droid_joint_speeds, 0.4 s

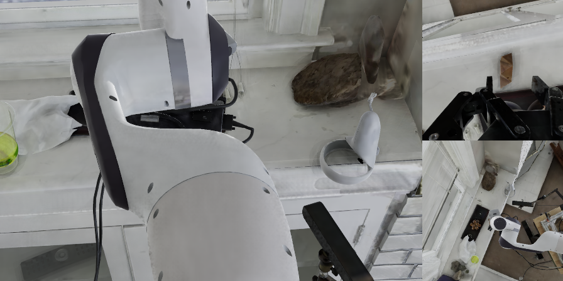R joints -18 17 -26 -86 5 109 15, 445 518 71, 11 6 -99, -52 85 -1, 53. Camera -9 117 748, 52 40 -75, 61 -79 1

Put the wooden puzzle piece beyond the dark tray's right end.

[-0.02, 0.07, 0.01, -0.11, 0.04, 0.17, -0.04, 0.51]
